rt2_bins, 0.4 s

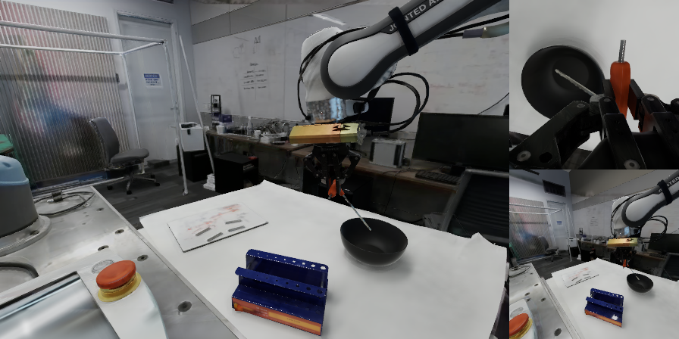R 621 16 220, -11 -12 -99, 93 34 -15, 19. Camera 320 533 458, 72 -62 -31, -66 -75 -2

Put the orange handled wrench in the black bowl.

0 132 100 109 123 155 130 254
